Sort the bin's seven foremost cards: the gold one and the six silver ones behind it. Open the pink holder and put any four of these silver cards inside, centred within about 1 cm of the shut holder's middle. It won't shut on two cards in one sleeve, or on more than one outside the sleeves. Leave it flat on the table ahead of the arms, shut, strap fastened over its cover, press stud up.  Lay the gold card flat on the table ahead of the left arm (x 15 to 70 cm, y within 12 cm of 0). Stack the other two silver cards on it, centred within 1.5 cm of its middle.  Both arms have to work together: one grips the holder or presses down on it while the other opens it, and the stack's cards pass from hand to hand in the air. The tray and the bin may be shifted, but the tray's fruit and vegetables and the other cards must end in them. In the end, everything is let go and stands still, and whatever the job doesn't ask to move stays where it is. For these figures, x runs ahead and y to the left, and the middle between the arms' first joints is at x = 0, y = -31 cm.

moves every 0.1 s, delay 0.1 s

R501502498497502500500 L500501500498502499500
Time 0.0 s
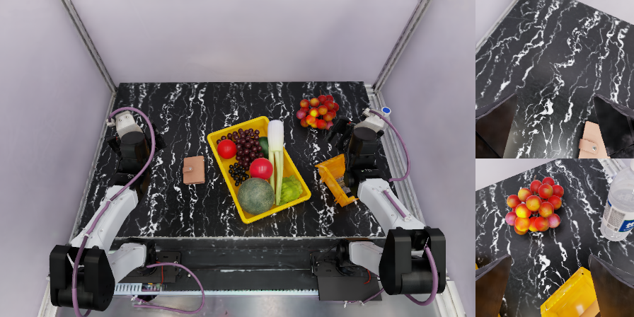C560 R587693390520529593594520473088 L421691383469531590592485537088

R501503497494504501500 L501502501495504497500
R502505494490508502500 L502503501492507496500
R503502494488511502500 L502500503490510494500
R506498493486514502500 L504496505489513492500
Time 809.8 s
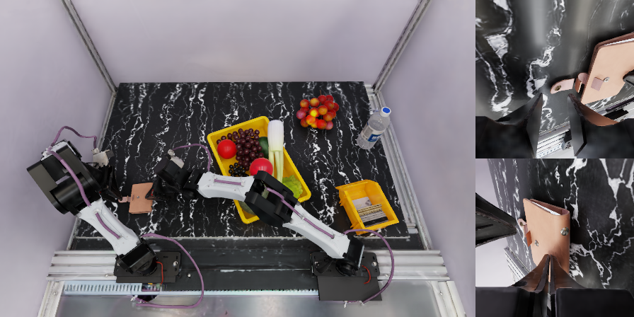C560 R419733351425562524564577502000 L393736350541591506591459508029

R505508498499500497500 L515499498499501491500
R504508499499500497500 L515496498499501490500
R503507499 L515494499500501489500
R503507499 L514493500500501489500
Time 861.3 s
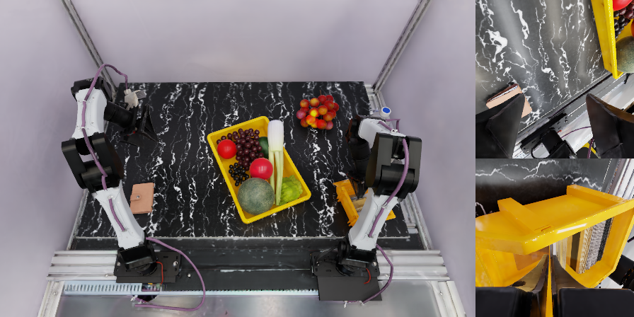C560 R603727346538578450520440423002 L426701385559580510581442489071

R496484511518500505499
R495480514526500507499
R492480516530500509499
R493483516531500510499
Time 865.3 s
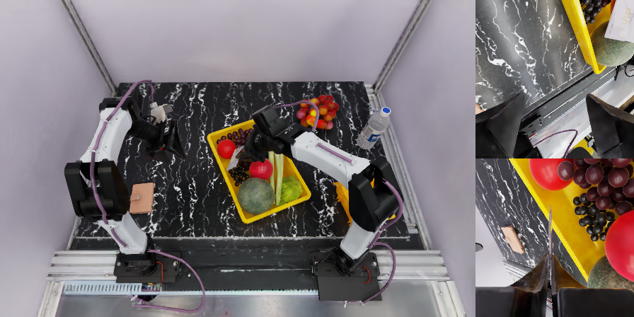C560 R498704373450578538575561474002 L451698368559580509581442488071

R436472509511490521499 L505502501
R439471508510491521499 L502503503
R441471507510491520499 L501503503
R445470507509491520499 L501504502
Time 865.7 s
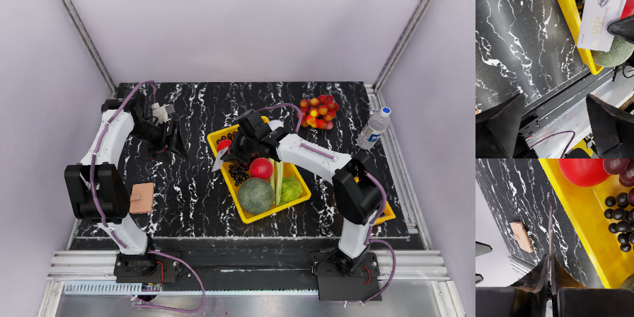C560 R485706373443574537572566479002 L452697367559580509581442489071

R447470506509491520499 L501504502
R450470505509492519499 L501503502
R452470504509492519499 L500501502
R455470503508492518499
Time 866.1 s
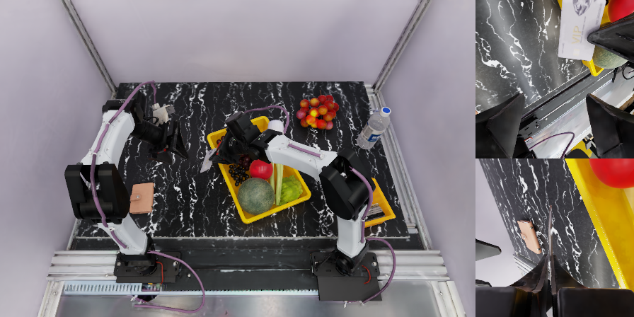C560 R476708373438570535569570482002 L453698367559580510581442489071

R457469504508492518499
R460468504508493518499
R462468504508493518499
R467468503508493517499
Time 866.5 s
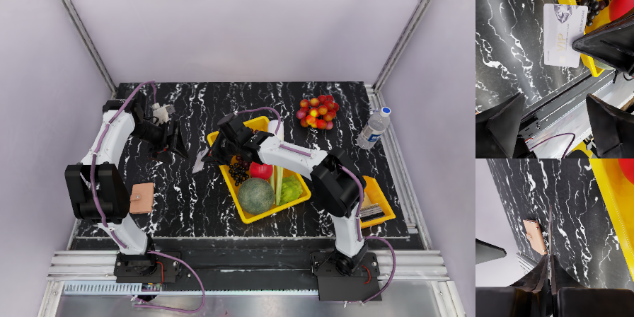C560 R470709373435568535567572484002 L453698368558581510581442489071

R472467503507494516499
R476466503507494515499
R477466503507494515499
R477466503507494514499
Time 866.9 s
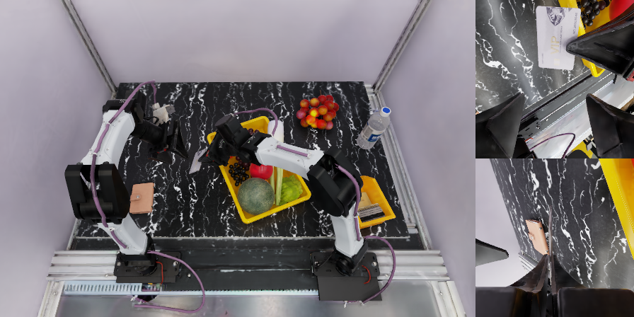C560 R468709373434567535566573485002 L453698368558581510581443489071

R478467503507494514499
R479469503507494513499
R483475502507496511499
R488483502505497508499
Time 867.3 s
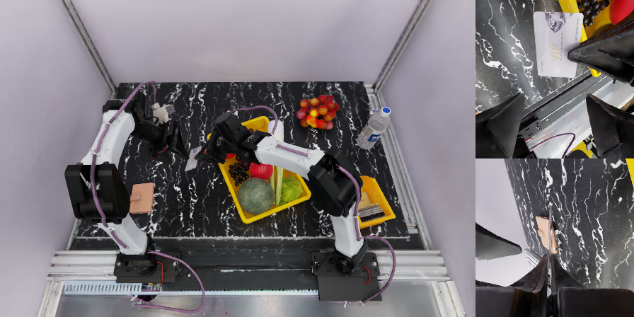C560 R464704373429562534562578488002 L453698368558581510581443489071

R492488503504499506499
R496492504503500504499
R499496504502500502499
R501499503
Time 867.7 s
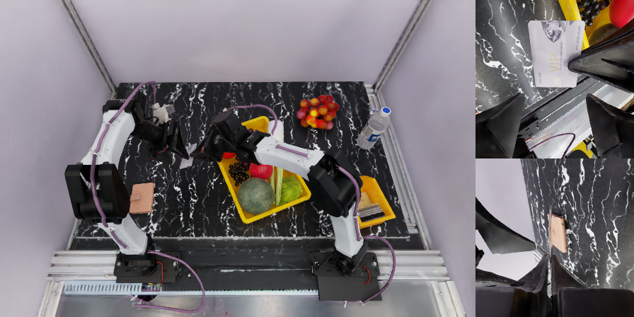C560 R461701374424556534557582493002 L453698368558581510581443489071

R502501502
R502502501
R502502501
R502502500
R502502500
R501502500
R501502500
R501502500
R501502499
R501502499 L501501499501501503500
R501502499 L503501499502501506500
R501502500 L504503499502501507494
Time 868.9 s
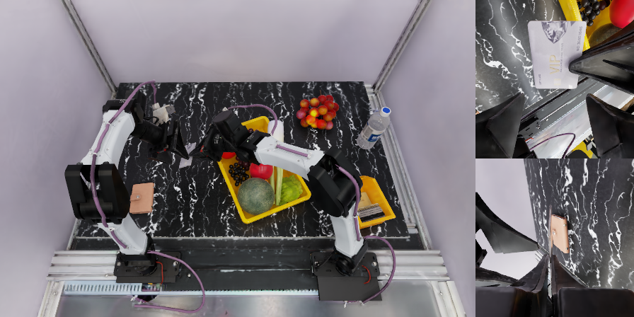C560 R461700374424555534557582493002 L453698368558581510582443489071

L505503498502500507494
L504504500502499505494
L503506501502498503500
L503509501
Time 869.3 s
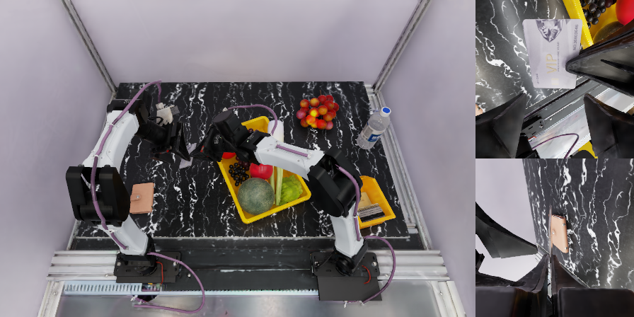C560 R461701373424556534557582493002 L454698367553584510584448486066

L504511500
L504510500
L503507500
L502506500
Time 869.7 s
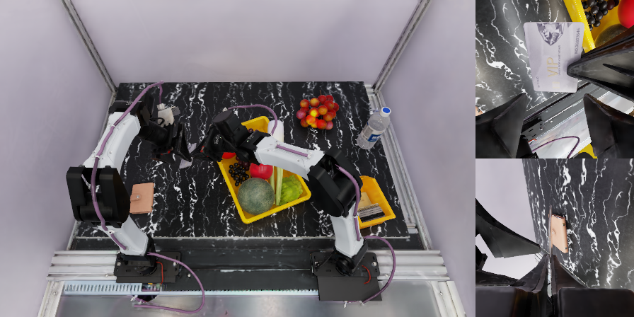C560 R462701373424556534557582493002 L455700367553584511585449487065

L502505499
L502505499
L502505499
L501504499
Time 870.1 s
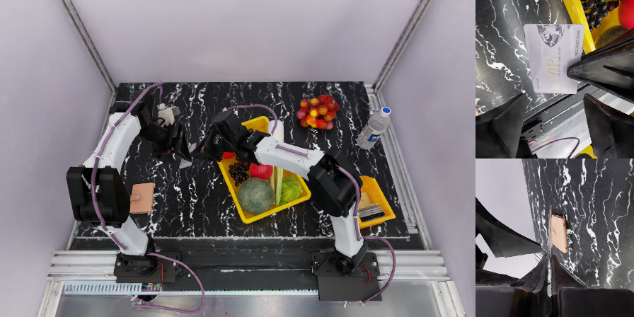C560 R462701373424556534557582493002 L455700367553584511585449487065

L501503500
hold
hold
hold
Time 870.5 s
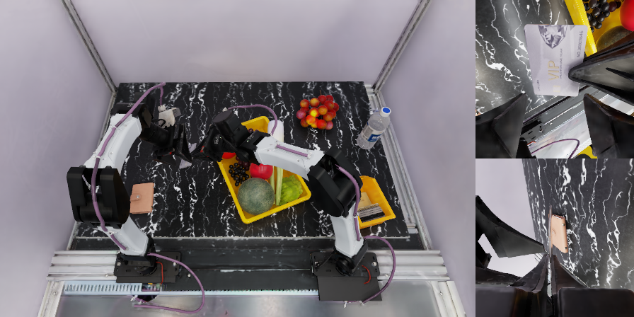C560 R462701373424556534557582493002 L455701367552585512585449488065

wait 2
L501501499
L502503499
L503504499499500500495
L503504500499500500495
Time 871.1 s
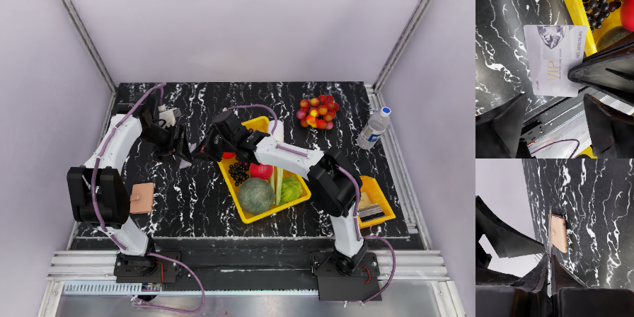C560 R462701373424556534557582493002 L455701367552585511585449487065

L503504501500500500495
L503505501
L502505500
L501503501
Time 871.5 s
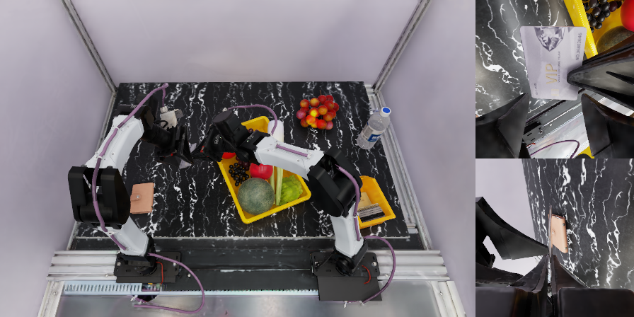C560 R462701373424556534557582493002 L456703367552585511585449487060

hold
hold
hold
hold
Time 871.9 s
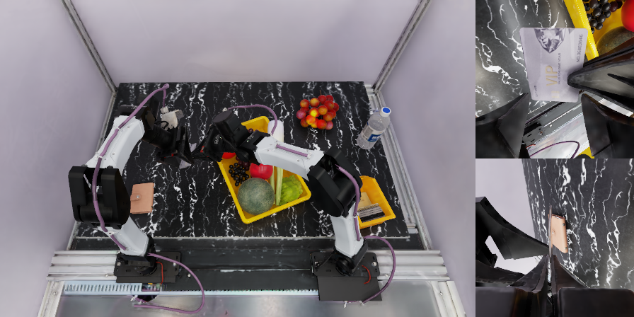C560 R462701374424556534557582493002 L457703367552585511585449487060

R500500500500501500508
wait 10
L499500500500500500494
L499500500500500500494
L499500500500500500493
hold
hold
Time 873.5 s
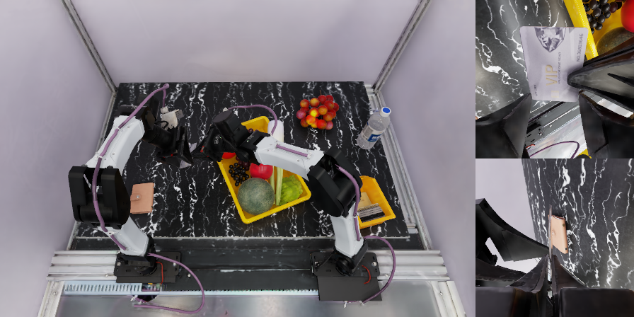C560 R462701374425556534557582492002 L457703367552584511585449488054

hold
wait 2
L499501500500500501495
L499501500500500501495
hold
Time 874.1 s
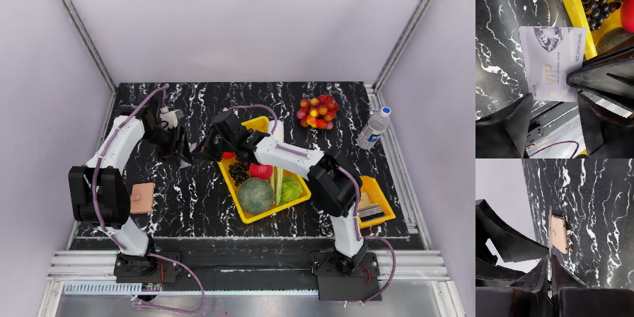C560 R462701374425556534557582492002 L457703367553584511585449488051

hold
hold
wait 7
L500500500500500500504
hold
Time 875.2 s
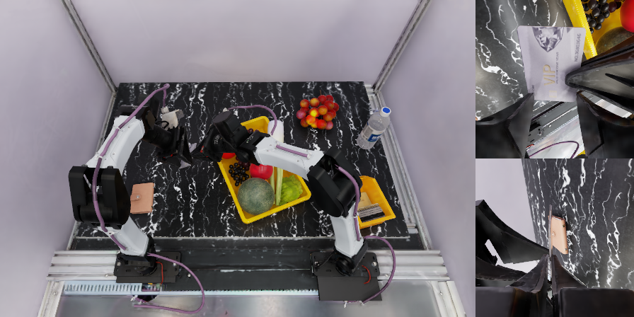C560 R461701374425556535557582492002 L457703367552584511585449487049

hold
hold
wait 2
L501500500500500500506
L501499500500500500506
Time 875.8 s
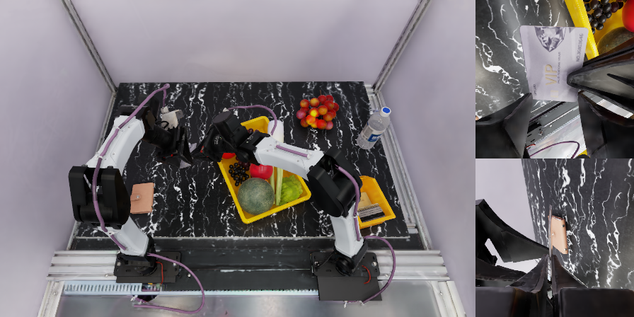C560 R461701374425556535557582492002 L457703367552585511586450488053

L501499500500500499505
L502498500
L502498500
L503498500
L502498500
L502498500
L503499500
L503499500
L503499500
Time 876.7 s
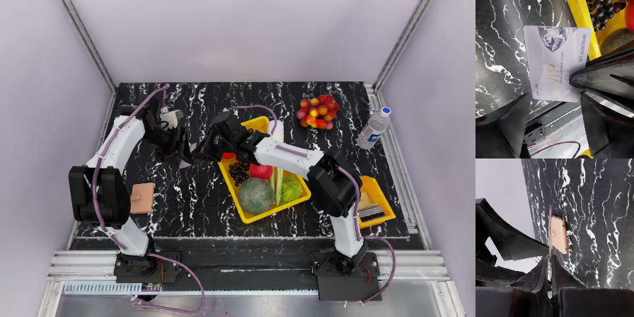C560 R461701374425556535557582492002 L456703367551585511586451488058

L503500500
hold
hold
hold
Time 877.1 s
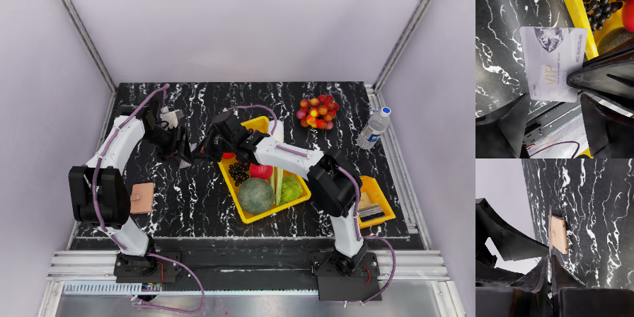C560 R461701374425556535557582492002 L457703367552585511585449487058

hold
hold
hold
hold
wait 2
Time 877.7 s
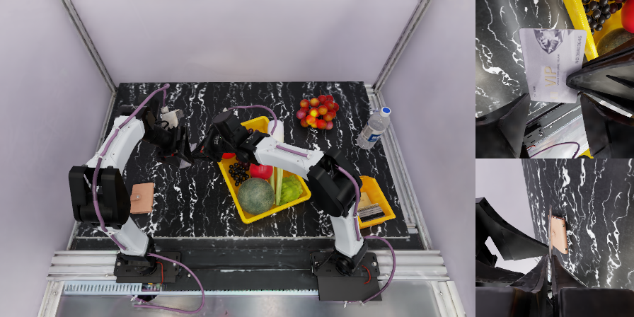C560 R461701374425556535557582492002 L457703367552585512585449487058

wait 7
L499500500500500500496
hold
hold
hold
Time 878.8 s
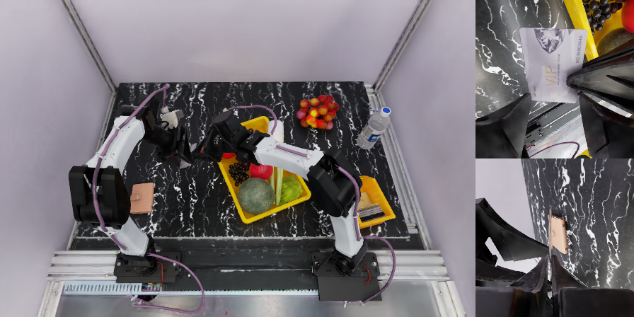C560 R461701374425556534557582492002 L457703367552585511585449488055

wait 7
L500500499500500500493
L500500499500500500493
L500500499500500500495
hold
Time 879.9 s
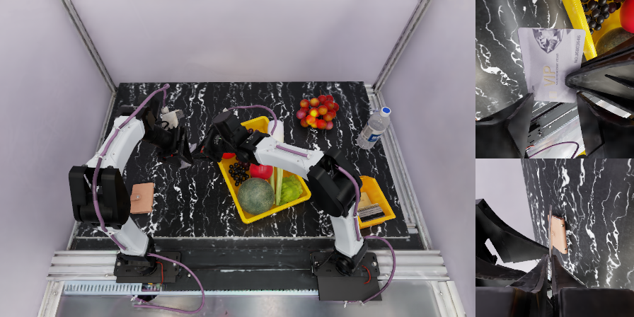C560 R462701374425556534558581492002 L457703367553584511585449488050

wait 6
R500498501
R500498501
hold
hold
L499500500500500501505
L499500500500500501505
L499500501500500501505
hold
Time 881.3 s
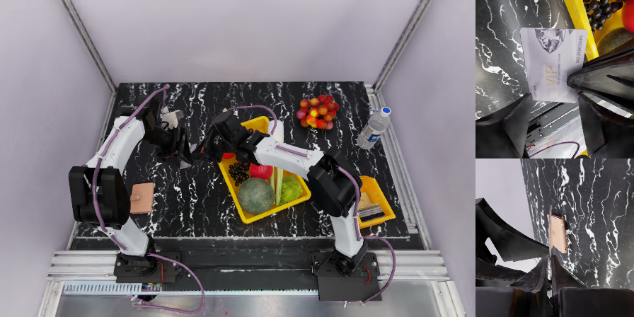C560 R462701373425557534558581492002 L457704367552585511585449488054

hold
hold
L501499500500500500507
L501499500500500500506
L501499500500500500505
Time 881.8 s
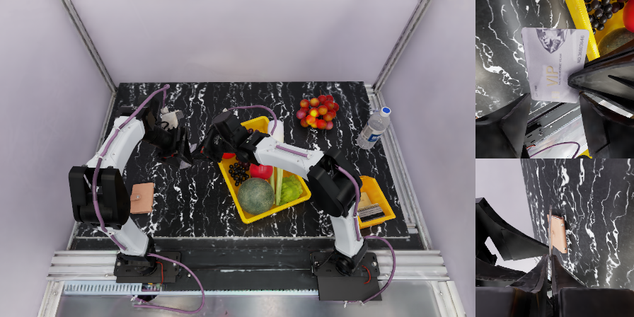C560 R462701373425557534558581492002 L457704367551585511586450488058

hold
hold
hold
hold
hold
hold
hold
L501500501
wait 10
L502500501
hold
hold
hold
hold
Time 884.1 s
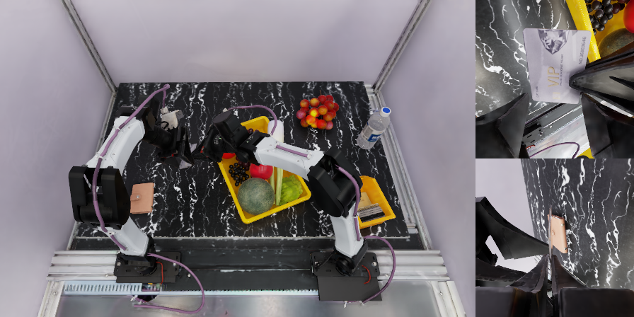C560 R462701373425556534558581492002 L457704367551585512586450488060

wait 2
L500500500500501499495
L500500500500500499495
L500500500499500499495
hold
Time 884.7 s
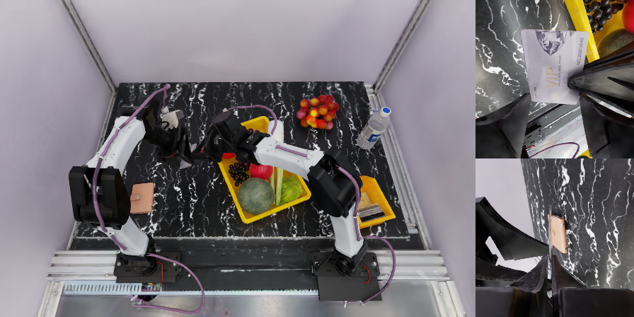C560 R462701373425556534558581492002 L457704367552585512586450488056

hold
hold
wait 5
L500501499500501500495
L500501499500501500495
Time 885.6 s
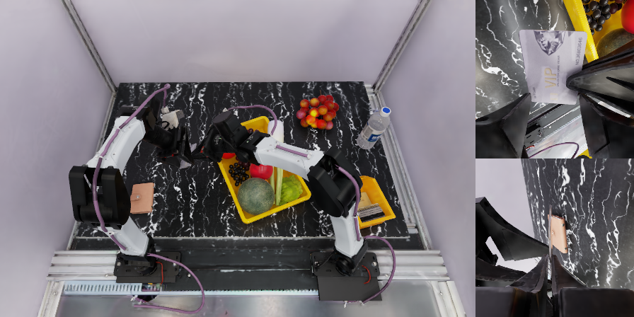C560 R462701373425556534557581492002 L457703367552585511585449488055

hold
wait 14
L500501497
L499501494
L499501492
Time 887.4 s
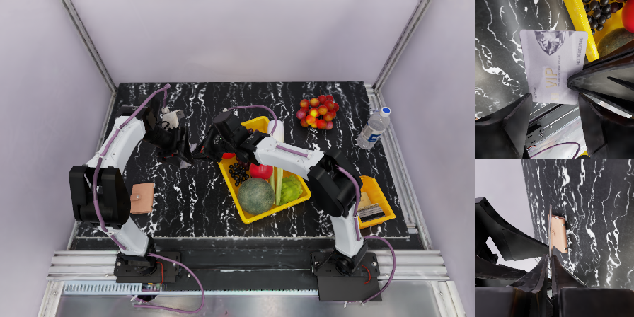C560 R462701373425556534557581492002 L457704367552585511585449487053

L499501489
L498500488
R498498501 L497499486
R498497502 L496498488
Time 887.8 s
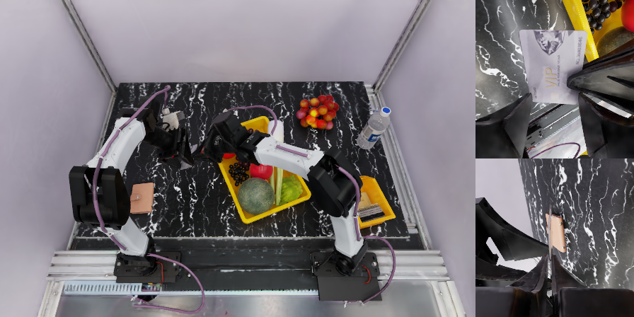C560 R462702373425558533558581491002 L458704366553584511585448486053

R498497502 L497498489
R499497503 L497498490
R499497503 L497498491
R499498503 L497498491
R499498503 L497498491
R499498503 L497499491
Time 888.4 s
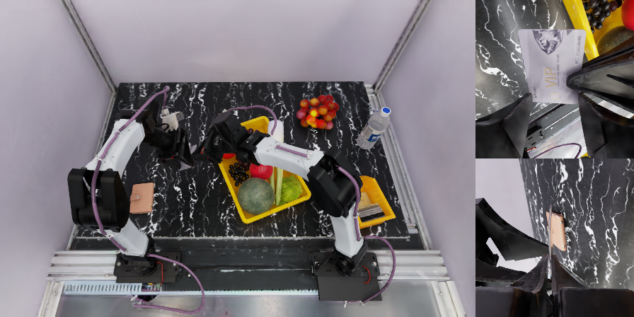C560 R462702372425557532558581492002 L457704366553584512585449486053

R499498503 L498499492
R501499504 L499500493497499502500
R502500505 L499501494497499502500
R502501505 L499502495497499501500
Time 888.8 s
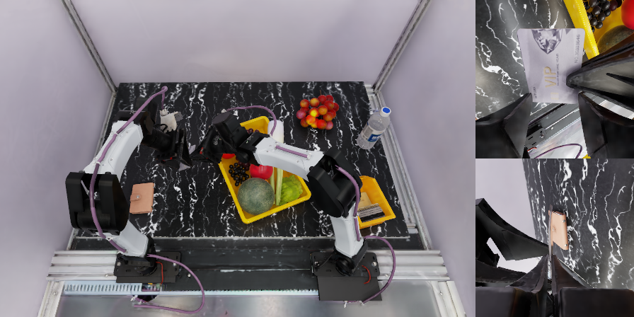C560 R461701372424556532557582493002 L456703365553584514585449486053

R502501505 L499502495497499501500
R502501504 L499502495497499501500
R502501504 L499502495497499501500
R502501504 L499502495497499501500
R502501504 L499502495497499501500
R502501504 L500502495497500501500
R502501504 L500502495
R502501504 L500501496
R502501504 L500501496
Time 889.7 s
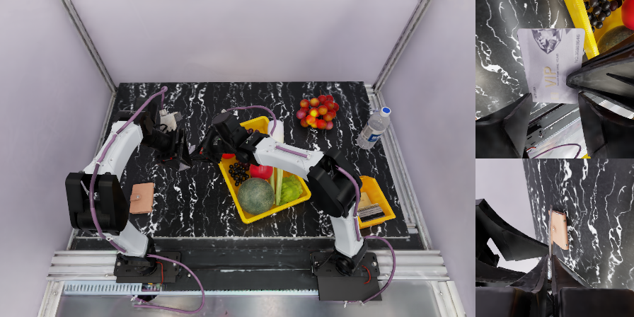C560 R461701372424556532557582493002 L456703365553584514585449487053

R502501504 L500502496
R502501504 L500501496
R502500504 L500501497
R502500504 L500501497
R502500504 L500501498
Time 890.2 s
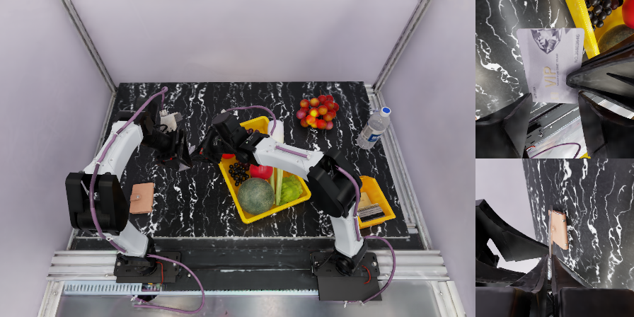C560 R461701371424556532557582493002 L456703364552584513585449487053

R502500504 L499501498
R501500504
R501500504
R501500504501501500509
R501500504
R501500504
L500500504
R497503489497495500500 L501500515507500500500
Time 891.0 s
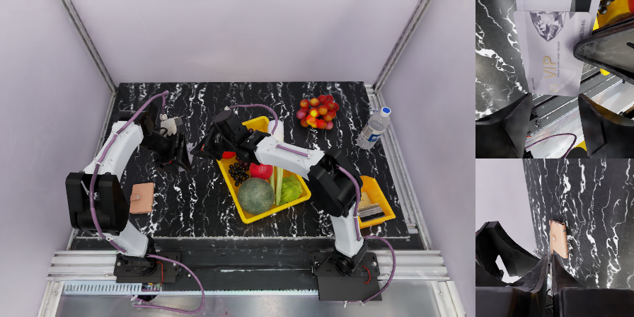C560 R463700378426554540557582492003 L456704358551586505586449492052

R490507473494490499500 L501500525512500499500
R488509471493488499500 L501500527513500499500
R490509476493489499500 L501500527513500499500
R493510481493490498500 L501499525512499499500
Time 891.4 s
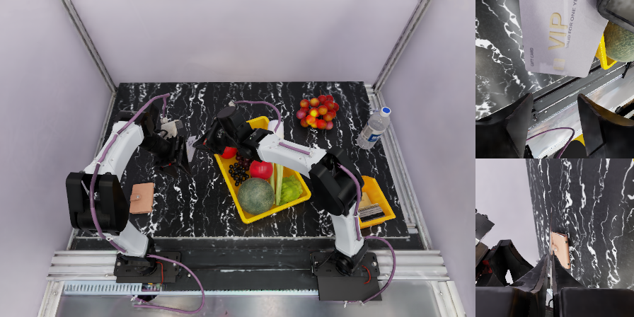C560 R464698381427552544555583493003 L456704357551586503586449492052

R494513483493490498500 L501499522510499499500
R495518483492490497500 L501499518508499499500
R496523481492490496500 L500499513506499499500
R497526481491490495500 L500499509504499499500
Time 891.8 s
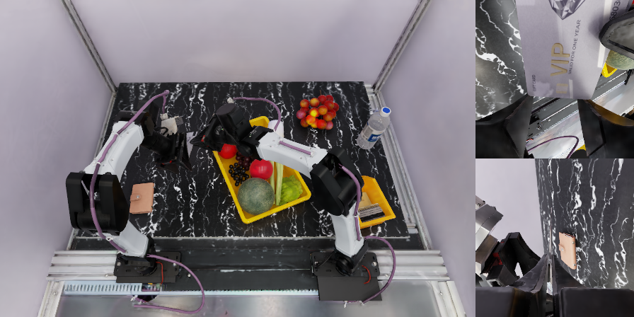C560 R462694382425549545553585495003 L456704361552585509586449488052

R498527480491491495500 L500499505
R497526479491490495500 L501499502
R497525478491490495500
R497525478491490496500
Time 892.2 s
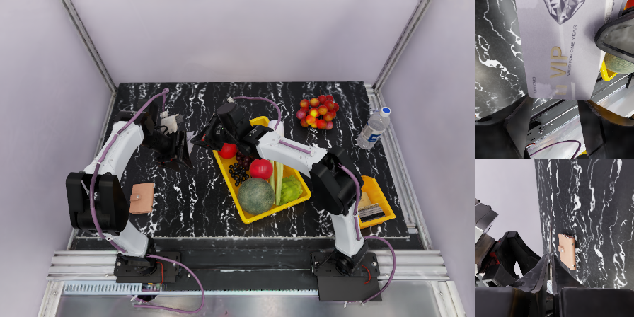C560 R463695383426550545554584495003 L457704363552585511585450487052

R497523479491491496500
R497516481493492498500
R498509485495494499500
R498502491498496500500
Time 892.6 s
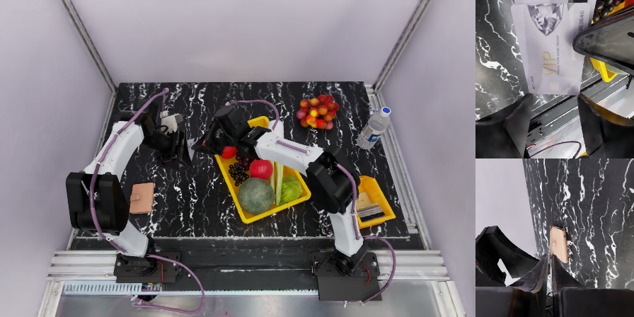C560 R463700380426555538557582493003 L457704363552585512585450487052

R499501493498497500500
R499500494
R499500495
R499500497
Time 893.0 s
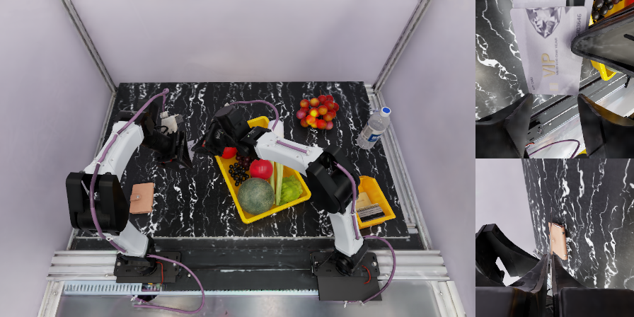C560 R463701379425556536557582493003 L457704363552585511585449488052

R499500498
R499499498 L500500502
R499499498 L500499502
L500499502
L500499502
L500499502
L500499502
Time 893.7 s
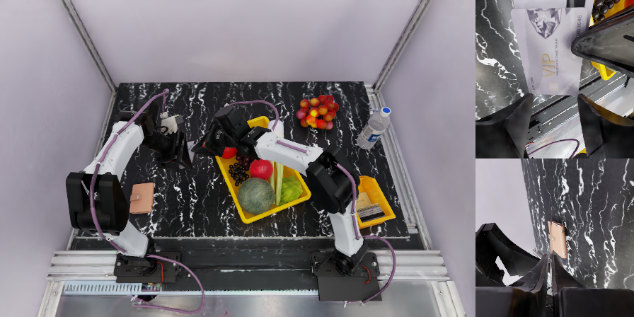C560 R463701378425556534558581492003 L457704362552585510585449488052

L500499502
R499497505502502501500
R500497507503503501500 L499500497
R500497507503503501500 L499500496
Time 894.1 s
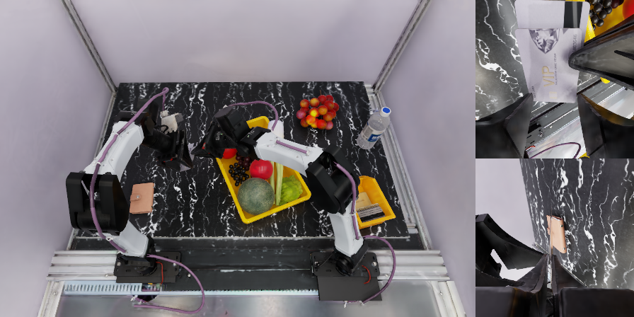C560 R462702376424557531558581492003 L457704364552584513585449487052

R500497507503503501500 L499500496
R500497507503503501490 L499500496
R500497507503503501497 L499500496
R500497506502503501500 L499500496
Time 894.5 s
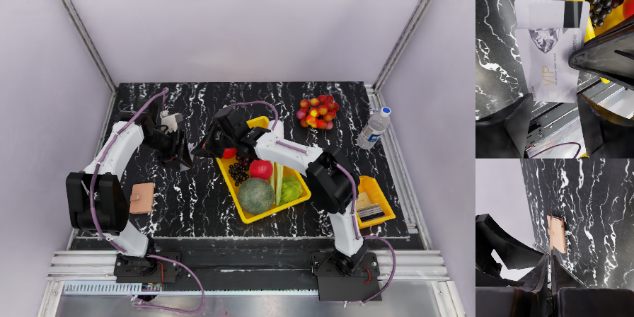C560 R462702376424557531558581492002 L457704364552584513585449487052

R500497505502502501500 L499500496
R500497503 L499500497
R499498502 L499500498
R500498501
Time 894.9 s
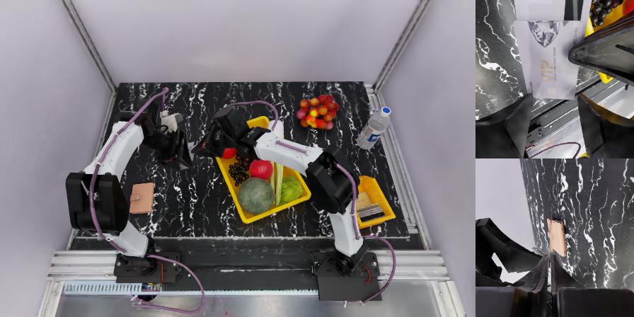C560 R462701377425557534558581493002 L457704364552584512585449487052

hold
hold
R501500498 L500500502
R502504497 L500500503
